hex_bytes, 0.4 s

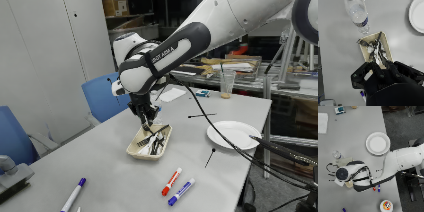R -79 379 633, 8 98 18, 84 3 -54, 32. Camera 514, -3 44 90, 100 8 0

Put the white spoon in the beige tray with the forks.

7FB7FC7C47F68077F2A28
